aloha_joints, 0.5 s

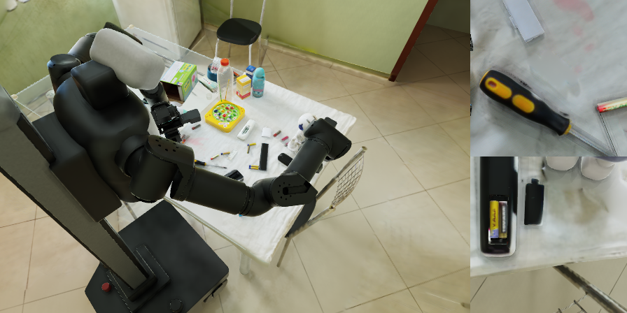R joints -58 -40 40 -66 -78 79 -22, 573 -329 106, 31 6 -95, 12 -99 -2, 46. L joints 98 131 63 -132 133 15 67, 248 107 68, 13 -5 -99, -37 -93 0, 42. Camera -128 -625 1090, 42 44 -80, 73 -68 1
[1.719, 2.279, 1.093, -2.310, 2.318, 0.261, 1.168, 0.45, -1.017, -0.692, 0.697, -1.158, -1.366, 1.375, -0.386, 0.50]

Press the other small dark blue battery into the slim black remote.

[1.731, 2.250, 0.959, -2.428, 2.017, 0.434, 1.085, 0.00, -1.017, -0.692, 0.697, -1.158, -1.366, 1.375, -0.386, 0.51]
